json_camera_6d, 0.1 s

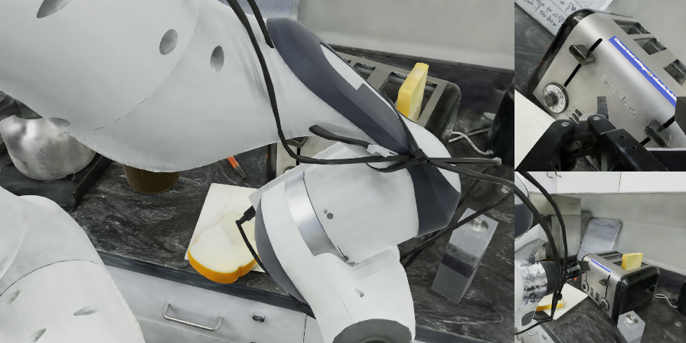R 117 -6 753, 6 -45 89, 82 -49 -30, 60. Camera 700, 0 -74 -68
{"arm": {"position": [0.117, -0.006, 0.753], "rotation": [-0.568, -0.748, -0.343, 0.821, -0.486, -0.298], "gripper": 0.060}}

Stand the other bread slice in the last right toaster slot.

{"arm": {"position": [0.077, 0.046, 0.749], "rotation": [-0.724, -0.589, -0.360, 0.677, -0.707, -0.204], "gripper": 0.058}}
